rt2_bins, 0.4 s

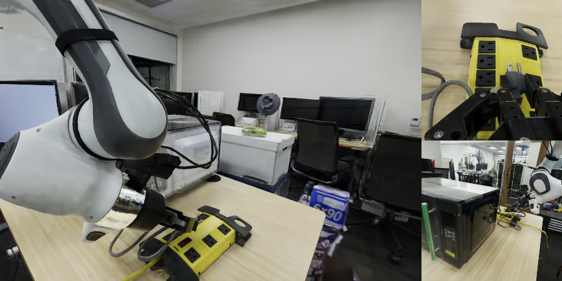R 527 -267 83, 79 -14 -60, -4 -99 17, 25. Camera 226 -532 380, 79 57 -24, 59 -80 5

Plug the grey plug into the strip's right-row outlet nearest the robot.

0 125 122 136 148 168 132 255
